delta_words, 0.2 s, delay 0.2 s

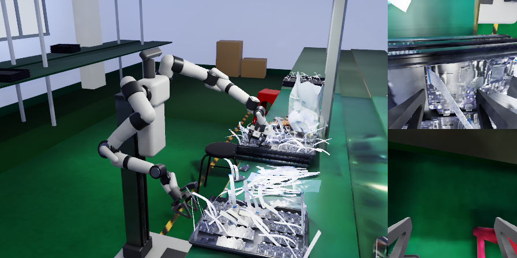R -8 898 1361, 65 65 -38, -32 -21 -92, 89. L 338 752 1814, -22 97 8, -92 -24 32, 54. Base. Camera 846, 0 34 94, 100 0 0

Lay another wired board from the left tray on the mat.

R right 0 tipaway 0 close 1 L left 1 down 6 tipaway 0 open 1 B500500500
